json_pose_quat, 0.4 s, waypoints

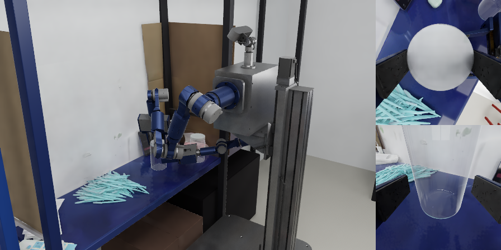R 403 109 90, 83 53 -18, 53 -85 -1, 86. L 431 133 177, 16 -33 -93, -90 -45 1, 79. Camera -718 1445 906, 55 -76 -34, -81 -59 0
{"right": {"position": [0.403, 0.109, 0.090], "rotation": [0.181, -0.738, -0.210, -0.615], "gripper": 0.086}, "left": {"position": [0.431, 0.133, 0.177], "rotation": [0.099, 0.836, -0.517, 0.156], "gripper": 0.079}}

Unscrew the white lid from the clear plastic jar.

{"right": {"position": [0.433, 0.127, 0.090], "rotation": [0.182, -0.737, -0.206, -0.618]}, "left": {"gripper": 0.039}}
